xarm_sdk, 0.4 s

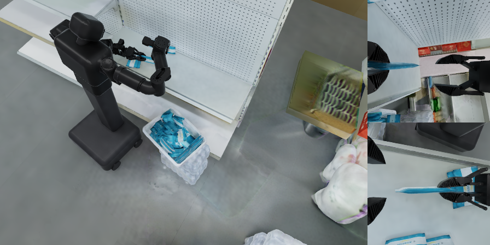R 369 -235 191, 7 30 -95, 94 31 17, 50. L 361 -104 109, 33 -94 -2, -93 -32 -15, 9. Camera -527 -1177 1715, 37 28 -89, 64 -77 2
right.set_servo_cartesian([369.4, -234.8, 190.5, 170.1, -14.8, 111.0])
right.set_gripper_position(452)
left.set_servo_cartesian([361.0, -103.5, 108.9, -96.2, -81.4, -154.6])
left.set_gripper_position(80)

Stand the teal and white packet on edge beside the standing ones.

right.set_servo_cartesian([375.8, -298.5, 224.8, 169.9, -14.7, 110.7])
right.set_gripper_position(628)
left.set_servo_cartesian([395.4, -13.2, 101.3, -134.5, -83.2, -112.6])
left.set_gripper_position(0)
